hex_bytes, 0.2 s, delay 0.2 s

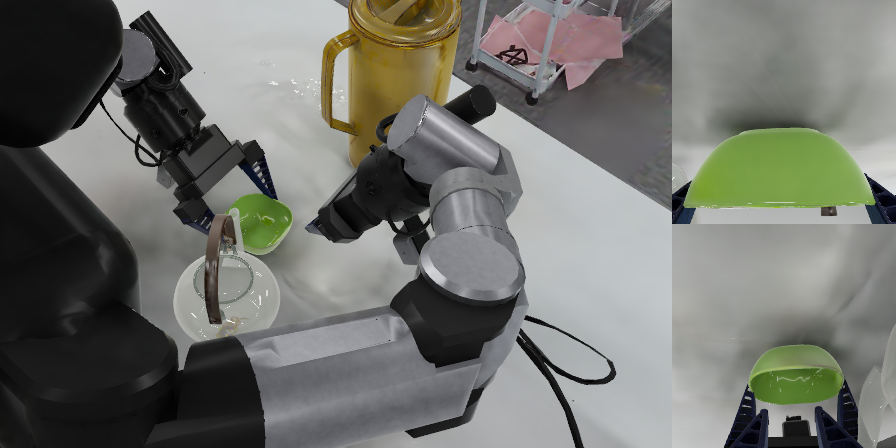R -23 848 692, -45 84 30, -55 0 -83, 28. L -118 916 746, 56 73 -39, 57 0 82, 92. Camera 946, 0 78 63, 100 0 0

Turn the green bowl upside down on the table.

800800800800800800B9A7F38357367F6803801267
